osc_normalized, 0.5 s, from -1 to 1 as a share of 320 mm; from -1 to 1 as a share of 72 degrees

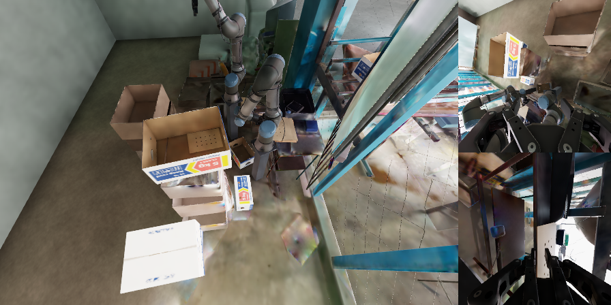R 149 -110 34, 80 -33 -49, 46 -19 87, 25. L -166 515 697, -23 -47 -85, 11 86 -51, 88. Camera -566 -970 1300, 19 49 -85, 91 -42 -4

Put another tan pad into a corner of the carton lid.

[0.071, -0.028, -0.036, 0.000, 0.000, 0.000, 0.41, 0.000, 0.000, 0.000, 0.000, 0.000, 0.000, -1.00]
